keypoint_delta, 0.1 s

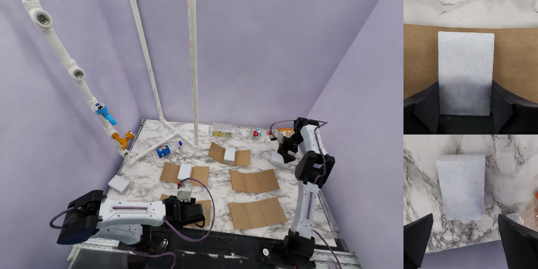R 506 777 572, -24 97 9, 39 2 92, 89. L -76 799 259, 2 79 61, 100 4 -8, 61. Camera 851, 1 73 69, 100 -2 0

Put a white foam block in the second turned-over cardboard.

R500500500 L502507501497498502511502500
